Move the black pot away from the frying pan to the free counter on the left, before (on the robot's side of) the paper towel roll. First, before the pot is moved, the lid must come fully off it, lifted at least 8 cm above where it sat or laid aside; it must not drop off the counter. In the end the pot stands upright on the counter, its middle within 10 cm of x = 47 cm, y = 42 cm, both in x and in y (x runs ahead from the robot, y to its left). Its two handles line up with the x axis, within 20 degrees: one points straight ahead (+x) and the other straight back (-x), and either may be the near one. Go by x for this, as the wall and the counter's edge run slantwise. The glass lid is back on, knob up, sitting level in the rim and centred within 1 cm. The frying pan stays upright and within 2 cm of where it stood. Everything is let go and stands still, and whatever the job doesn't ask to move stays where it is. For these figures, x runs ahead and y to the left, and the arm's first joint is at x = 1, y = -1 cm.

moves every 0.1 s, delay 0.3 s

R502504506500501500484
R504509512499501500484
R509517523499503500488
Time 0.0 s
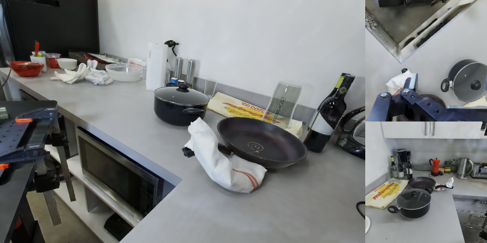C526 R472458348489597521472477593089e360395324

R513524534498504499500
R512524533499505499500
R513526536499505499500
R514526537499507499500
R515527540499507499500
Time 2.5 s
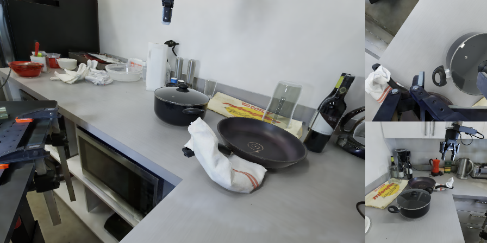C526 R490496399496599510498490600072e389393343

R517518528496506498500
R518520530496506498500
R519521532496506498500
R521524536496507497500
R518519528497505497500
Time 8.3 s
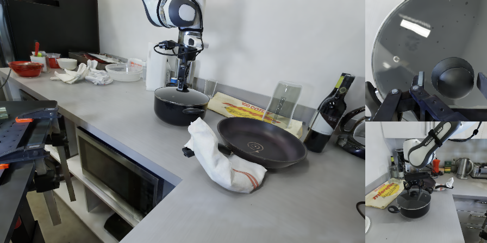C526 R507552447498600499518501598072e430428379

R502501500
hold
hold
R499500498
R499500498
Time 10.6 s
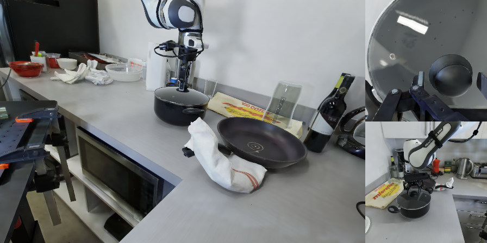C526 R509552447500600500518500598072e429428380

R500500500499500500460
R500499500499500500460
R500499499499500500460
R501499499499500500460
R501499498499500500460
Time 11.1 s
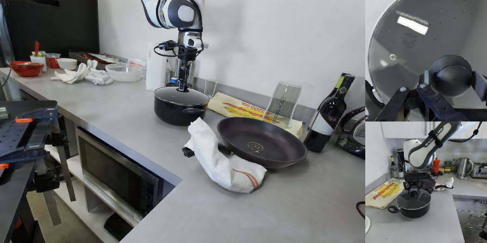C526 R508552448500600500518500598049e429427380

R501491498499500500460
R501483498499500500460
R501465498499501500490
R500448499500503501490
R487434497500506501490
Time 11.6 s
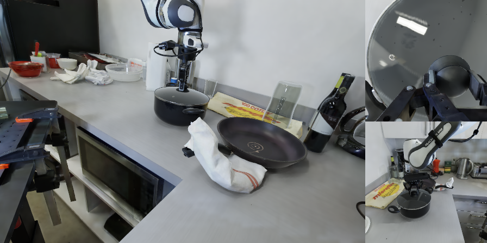C526 R508552447500600500518500598047e428426379

R474427495500509501490
R459442491500510501490
R449461488500510501490
R443477485501510501490
R457488487501507501490
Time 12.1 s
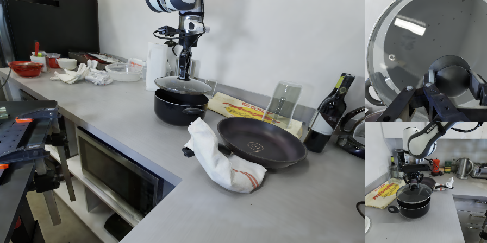C526 R507537447501600499524501597047e424420377

R460491489502507500490
R462491490503508499490
R458491491503510499490
R467490495504507499490
R465488495504508498490
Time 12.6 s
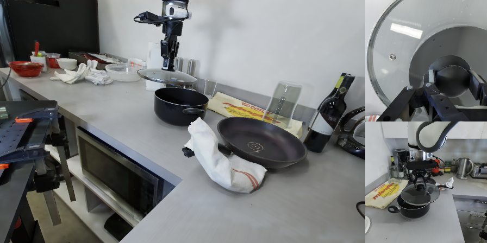C526 R488531442499600497535504594047e413409371

R463488495504509498490
R458488493504510498490
R468488496504507498490
R466489496504508498490
R465491495504509498490
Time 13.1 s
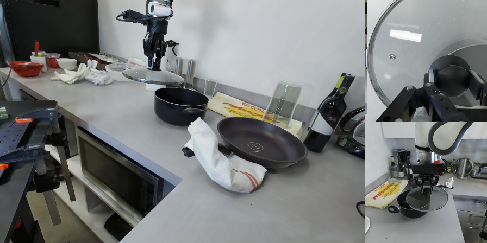C526 R476532438498600496544504590047e406404367

R460494494504510498490
R469493497504507498490
R470499498504508498490
R470505499504508498490
R467511499504510498490
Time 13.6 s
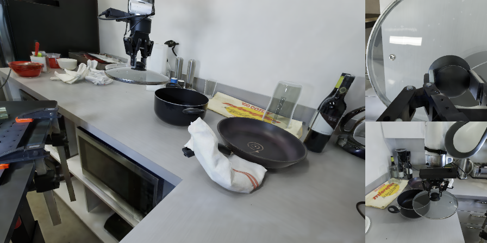C526 R459533433498600496554504584047e399399362

R475507502503507498490
R479513504503507498490
R485519505504507498490
R486527505504508498490
R491522507503506498490
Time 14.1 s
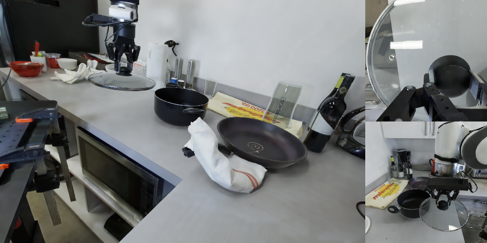C526 R448540430498600496563504578047e396398361

R495528510503506499490
R500533513503506498490
R503537514503506498490
R504543513503506499490
R506545513502506499490
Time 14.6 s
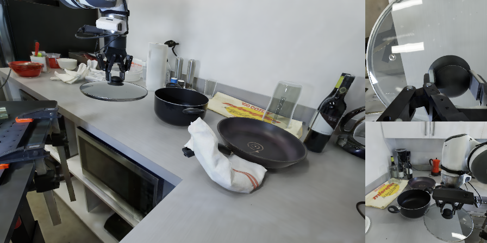C526 R442550427499600498569503572047e398400366

R508537514502505499490
R509533516502503498490
R511527518503501498490
R512523518503501498490
R512517518503500498490
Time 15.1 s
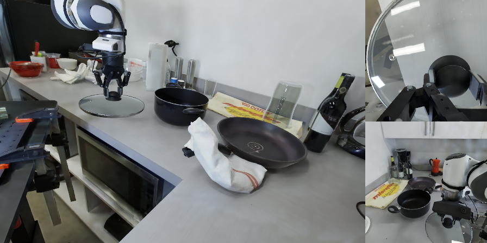C526 R440564426498600497574503567047e404406374

R512514517
R511512517
R511511516
R510510516
R510509516
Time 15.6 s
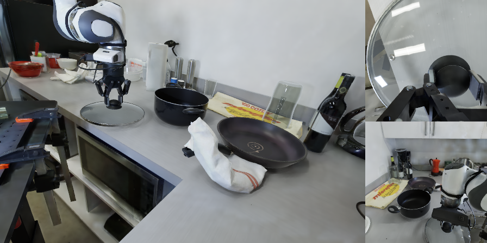C526 R441572427499600498574502567047e408411380

R510508516
R510509515
R510507515
R510504515
R509503514
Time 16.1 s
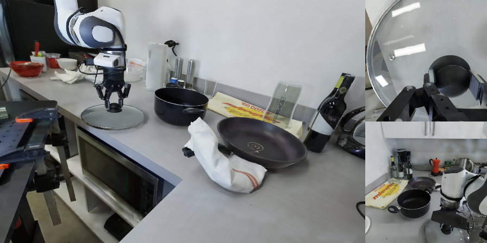C526 R441576427499600498574502567047e409413382

R509503513
R508503513
R508503513
R507503512
R505502508
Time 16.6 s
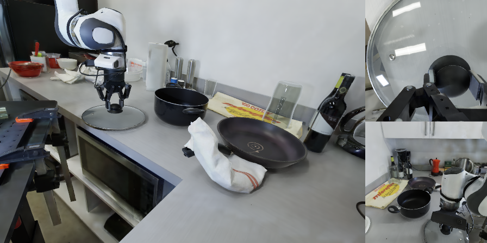C526 R441577428499600499574501567047e410414383

R503501504
hold
hold
hold
R499501499500501501521
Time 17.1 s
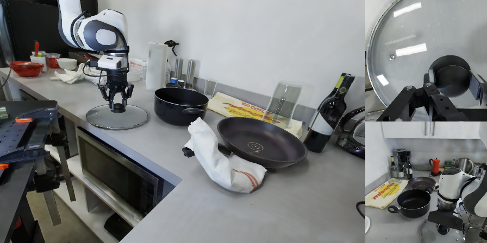C526 R443577431500600500574500567047e410415384

R499500499500501501521
R499500499500501501521
R499500499499500501514
R498492498499500501505
R498484498
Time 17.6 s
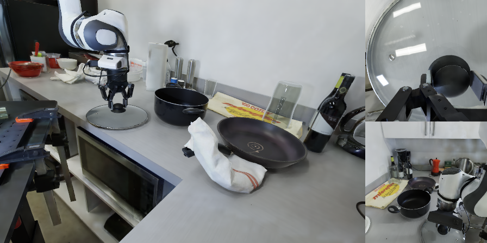C526 R443577431500600500574499567059e410415384

R499466498499502501500
R499449498499505501500
R507433498499510501500
R514423498499515501500
R523433498498517501500
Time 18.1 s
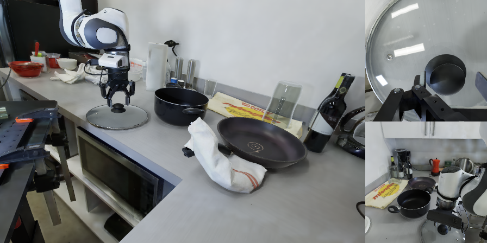C526 R445573432501600501576499565069e409413381

R530448499498517501500
R534464501498516501500
R524481500498511502500
R527491502498511502500
R531497504498512502500
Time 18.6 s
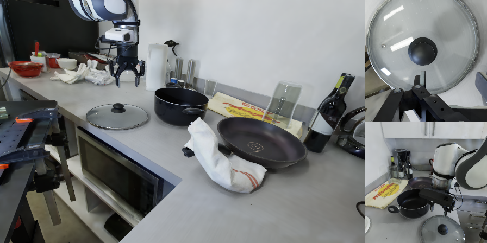C526 R455551434501600502586498550069e403404372

R540500507498514502500
R532502505498511502500
R534510506498510502500
R534517506498509502500
R533520507498509502500
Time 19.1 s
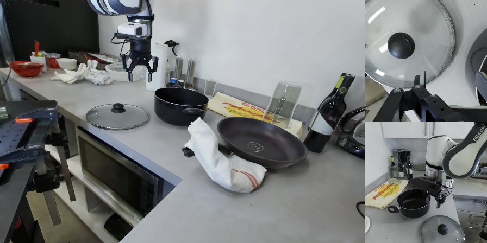C526 R468548436501600502592498538069e406406373

R527527505497507502500
R518530503497504502500
R511530502498502502500
R506524502
R505519502
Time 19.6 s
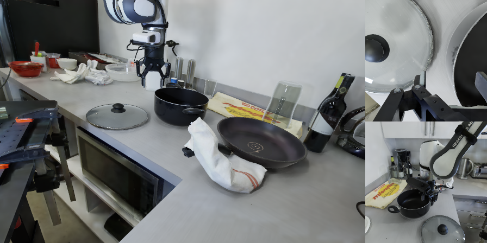C526 R478554438502600502595498531069e411411378

R504515502
R503513502
R502512502
R502512502
R501511502
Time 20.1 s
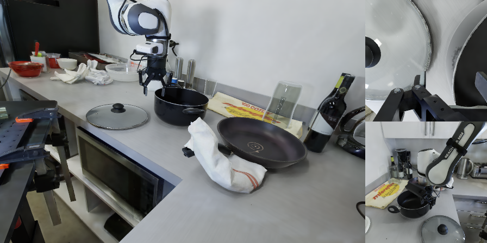C526 R479563438500600499596500529069e415417382

R501511502
R501510502
R501507502
R501504502
R501502503
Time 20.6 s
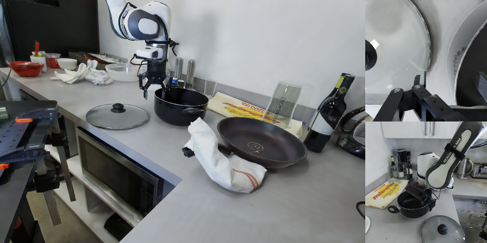C526 R480566438500600499596500529069e417419384

R500501503
hold
hold
hold
hold
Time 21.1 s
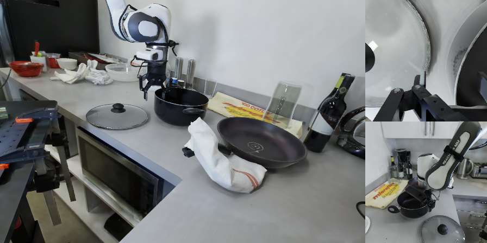C526 R480567439500600500596500529069e417420384

hold
hold
R500499500500500500460
R500499500500500500460
R500499499500500500460
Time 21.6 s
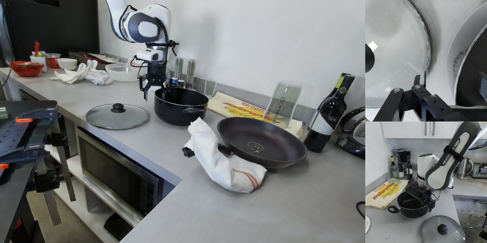C526 R480567439500600500596500529069e418420384

R500499499499500500460
R500498499499500500460
R500498499499500500464
R500498499499500500474
R500498499499500500484
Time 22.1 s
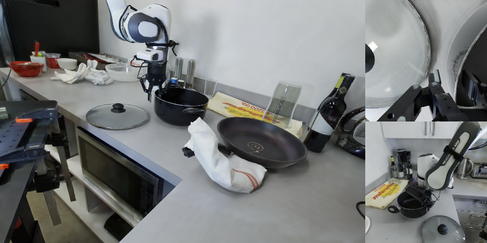C526 R480567439500600500596500529031e418420384

R500498499499500500493
R500497499
R500491499
R500484499
R500470499
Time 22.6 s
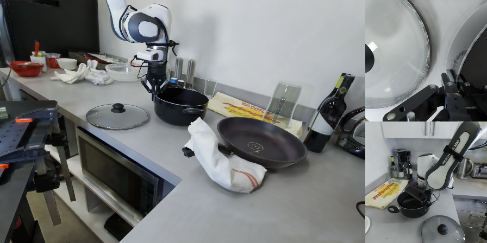C526 R480567439500600500596500529004e417420384

R499457499
R499445499
R498437498
R500441499
R501448498
R501462496
R500474494
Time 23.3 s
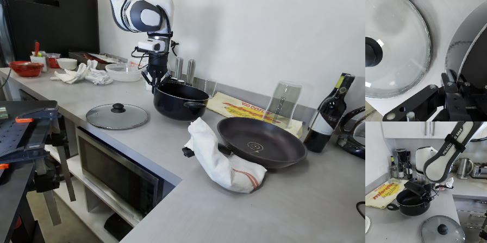C526 R480556440498600499596502530004e414416381

R500482494
R500485494
R500484495
R502483496500500497496
R501484497
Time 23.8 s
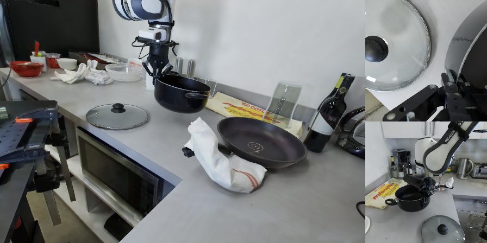C526 R480550440497600500596503529004e412412378

R500487498
R499492499
R499497499
hold
R501504500
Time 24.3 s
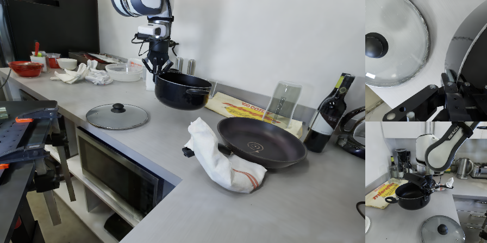C526 R480546439500600500596500530004e410410377

R502504501
R502503502
R503503503
R503503503
R498503504500498500496
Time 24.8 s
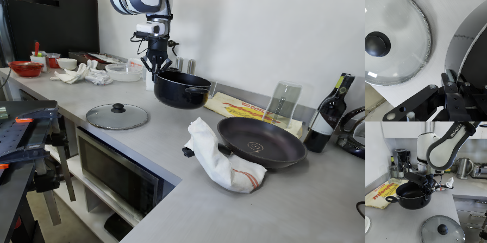C526 R479546438500600499596501529004e409409376

R493502506500496500496
R485502508500491500496
R478501509501486500496
R471501508501480500496
R468500507502476500496
R469497506502473500496
R471495505503472500496
R475493504503471500496
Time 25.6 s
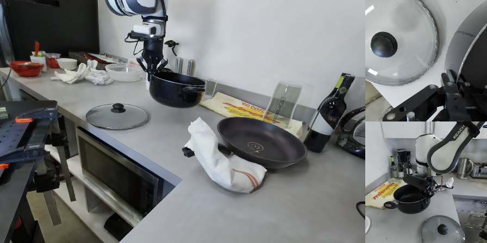C526 R473547441499600498591502541004e408409377

R478493503503471499496
R481493504503471499496
R483494504503471500496
R485494506503471500496
R487494507504471500496
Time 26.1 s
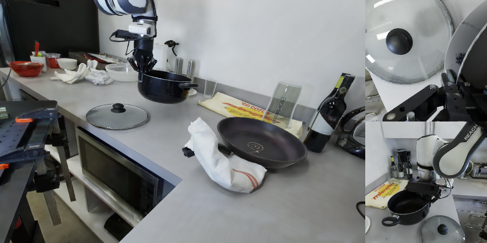C526 R464548443499600497573503568004e406407376

R489494509504472500496
R490494510504472500496
R491494513503471500496
R491494515503471500496
R491494518503471501496
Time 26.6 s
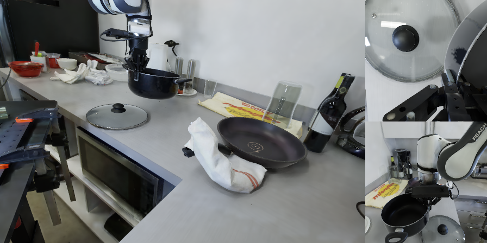C526 R459548446500600497543503590004e405407375

R493494522503471501496
R494495526503471501496
R494496529503472501496
R492499532502472501496
R491501534502472502496
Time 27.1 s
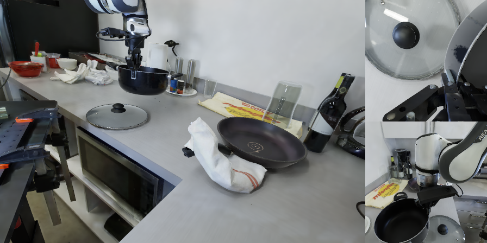C526 R455547450501600498510502599004e405407376

R490506535501474502496
R489510535500475503496
R490518533500477503496
R491526532500479503496
R493533527500484503496
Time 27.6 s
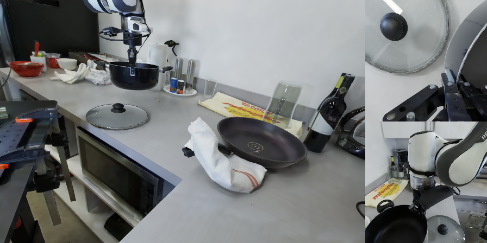C526 R451547460502600500478501598004e406409379

R494536522500488502496
R496530518501492502496
R498526516502495502496
R499522514503496502496
R500519513503497501496
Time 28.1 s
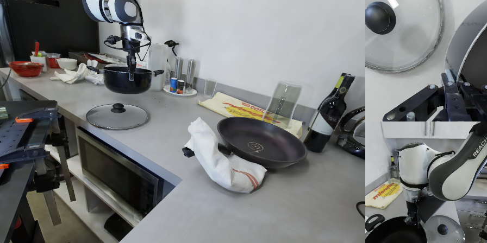C526 R448556466501600497461503592004e409415385

R501514511503497501496
R501513510503498501496
R501512509503498501496
R501512509502498501496
R501512508
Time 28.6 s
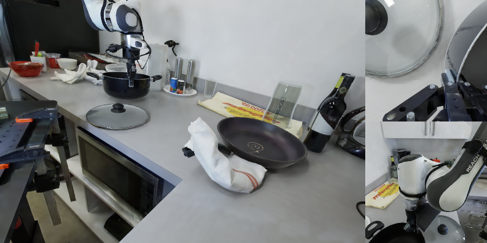C526 R447563468501600498459502591004e411420389

R500512508
R500514506
R499514505
R499513504
R499512504
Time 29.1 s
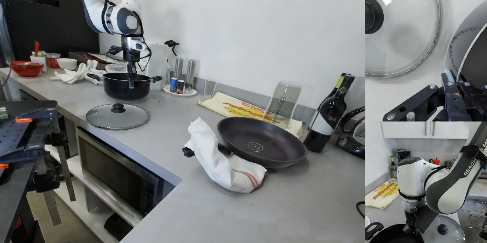C526 R448564469501600498459502591004e412421389

R499512503
R498512503
R498511502
R498509501
R498506501
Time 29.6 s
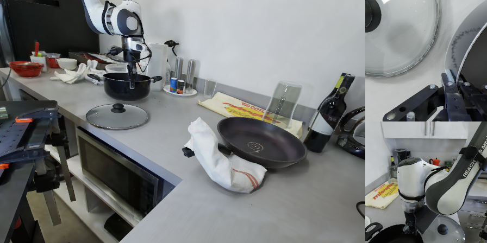C526 R448565470501600499459501591004e412422390

R498503500
R498500500
R498500499
R498500499
R498500499
